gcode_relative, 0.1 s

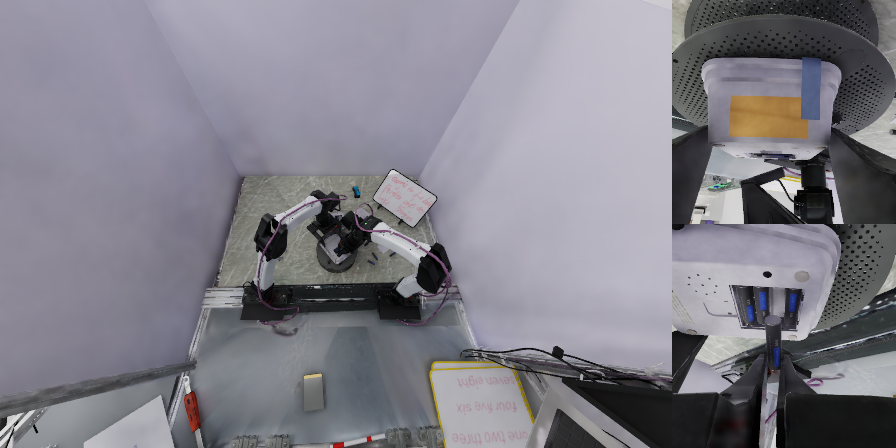R 176 -32 142, 6 29 -96, -73 -64 -24, 9. L 250 14 118, -15 -11 -98, 64 -77 -1, 85. Camera -160 12 972, 50 -3 -87, 1 -100 3

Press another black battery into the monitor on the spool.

T1 G91 G1 X0.0 Y0.0 Z0.0 A0.0 B0.0 C0.0 S0.0
T2 G91 G1 X0.0 Y0.0 Z0.0 A0.0 B0.0 C0.0 S43.8
